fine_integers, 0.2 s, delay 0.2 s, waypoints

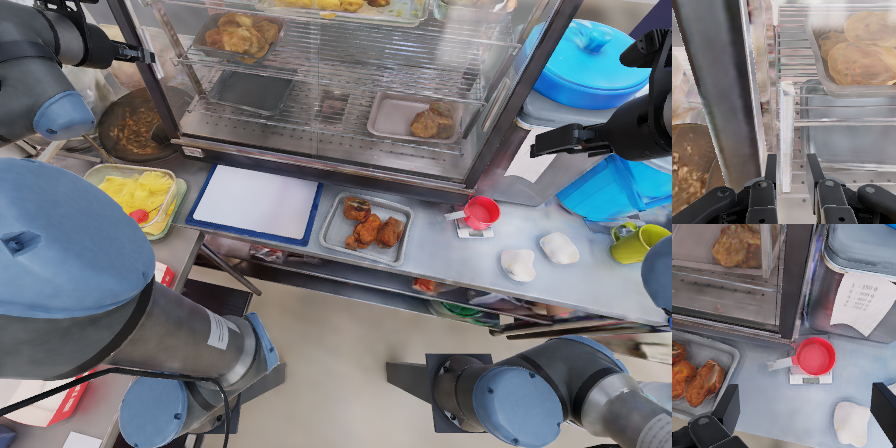R 375 -364 416, 47 -1 -88, 0 -100 1, 87. L 693 437 366, 75 -17 -64, -21 -98 1, 22. Camera 75 2 767, 43 0 -90, 0 -100 0
37473,-36439,41564,30318,-10,7631,8747,69308,43677,36643,27462,-2894,12878,2163

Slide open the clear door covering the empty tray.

37473,-36439,41565,30318,-10,7631,8749,70506,42874,35443,27555,-2824,12807,2186
